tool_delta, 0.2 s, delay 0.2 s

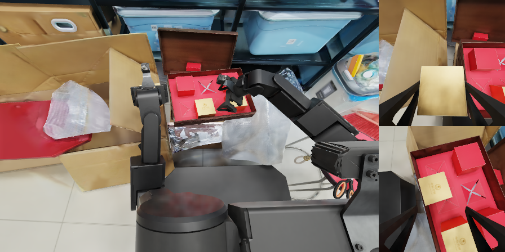R 141 596 367, -58 81 9, 14 -1 99, 96. L -143 552 365, -18 75 64, 98 8 18, 80. Camera 1091, 2 93 38, 100 -2 0

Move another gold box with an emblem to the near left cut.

R521494518511498483501 L500500500500500500498
